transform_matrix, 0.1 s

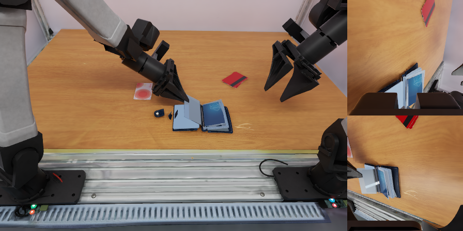R 188 -239 112, 4 52 -85, -10 -84 -53, 55. L 233 -21 48, -8 -82 -57, -4 -56 82, 2. Camera -196 31 425, 70 -3 -71, -3 -100 2
right matrix: 0.994 -0.098 0.045 0.188 -0.107 -0.845 0.524 -0.239 -0.014 -0.526 -0.850 0.112; gripper: 0.055
left matrix: 0.996 -0.036 -0.080 0.233 -0.087 -0.565 -0.821 -0.021 -0.015 0.825 -0.566 0.048; gripper: 0.002

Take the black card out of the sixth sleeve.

right matrix: 0.994 -0.097 0.045 0.188 -0.107 -0.845 0.524 -0.239 -0.013 -0.526 -0.850 0.112; gripper: 0.057
left matrix: 0.997 -0.024 -0.079 0.234 -0.080 -0.528 -0.846 -0.014 -0.021 0.849 -0.528 0.046; gripper: 0.000
